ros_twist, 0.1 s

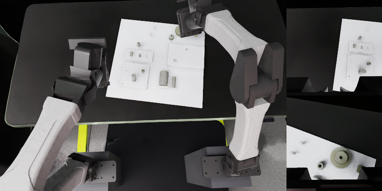R 514 -137 70, 56 12 -82, 22 -98 0, 29. L 295 188 160, 70 1 -71, -1 -100 -2, 25. Camera -8 54 786, 35 -1 -94, -4 -100 0

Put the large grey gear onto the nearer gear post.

right_twist: {linear: {x: 0.027, y: -0.016, z: -0.008}, angular: {x: 0.00, y: 0.00, z: -0.02}}
right_gripper: {position: 0.029}
left_twist: {linear: {x: 0.000, y: 0.000, z: 0.000}, angular: {x: 0.00, y: 0.00, z: 0.00}}
left_gripper: {position: 0.025}
